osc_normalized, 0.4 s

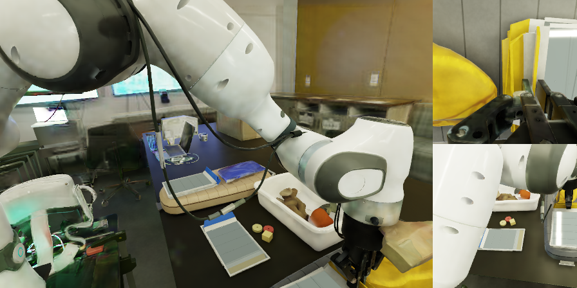R 674 -237 117, 0 -1 -100, -100 4 0, 14. Camera 299 -452 546, 34 89 -29, 92 -38 -7

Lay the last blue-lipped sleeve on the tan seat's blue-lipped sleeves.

[-0.026, 0.091, 0.274, 0.005, -0.005, -0.135, -0.04]
